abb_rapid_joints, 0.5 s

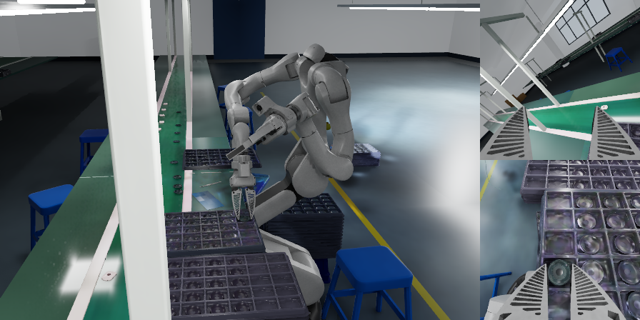R joints -16 -8 -96 -99 70 -57 -4, 319 240 73, 0 45 -89, 100 1 0, 42. L joints 100 7 -19 -166 90 71 -67, 370 561 463, 72 66 -20, 43 -66 -61, 119. Camera 496 1720 851, -10 -93 -34, -99 11 0
T_ROB_R: MoveAbsJ [-16.1,-8.3,-96.3,-98.6,70.0,-57.1,-3.6], vmax, fine, tool0;
T_ROB_R: g_MoveTo 41.5;
T_ROB_L: MoveAbsJ [99.7,7.3,-19.3,-166.5,90.5,70.7,-67.1], vmax, fine, tool0;
T_ROB_L: g_MoveTo 118.7;

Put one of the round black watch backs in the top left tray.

T_ROB_R: MoveAbsJ [-16.3,-8.1,-96.3,-98.3,69.8,-57.2,-3.5], vmax, fine, tool0;
T_ROB_R: g_MoveTo 56.5;
T_ROB_L: g_MoveTo 118.6;
